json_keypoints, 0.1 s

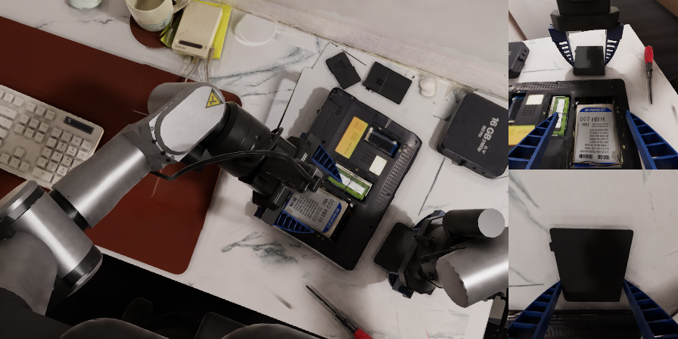R 287 -181 17, 3 14 -99, -98 18 0, 80. L 307 -19 80, -14 -81 -57, -98 17 0, 88. Camera 156 35 1075, 16 6 -98, 35 -94 0
{"right": {"points": [283.9, -198.5, 135.8, 336.6, -190.0, 17.3, 238.0, -172.3, 17.0]}, "left": {"points": [324.1, 78.2, 148.2, 253.8, -9.4, 79.8, 359.9, -28.2, 79.6]}}

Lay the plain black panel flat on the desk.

{"right": {"points": [283.4, -198.1, 135.2, 333.9, -189.4, 16.6, 239.8, -172.6, 16.3]}, "left": {"points": [324.3, 78.5, 148.2, 254.4, -9.1, 79.7, 359.6, -27.8, 79.5]}}
